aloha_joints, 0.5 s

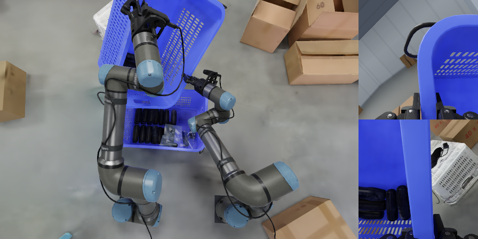R joints -63 -110 -94 -1 108 41, 717 -3 577, 65 65 -40, 25 -68 -69, 19. L joints -97 -114 -38 -31 110 37, 765 166 1015, 98 20 -3, 14 -78 -61, 19. Camera 194 1 1549, 27 2 -96, 4 -100 -1
[-1.689, -1.995, -0.658, -0.535, 1.920, 0.644, 0.21, -1.103, -1.919, -1.640, -0.023, 1.890, 0.715, 0.21]

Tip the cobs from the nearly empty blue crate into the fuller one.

[-1.654, -1.926, -0.761, -0.492, 1.879, 0.645, 0.00, -1.103, -1.915, -1.647, -0.023, 1.891, 0.714, 0.00]
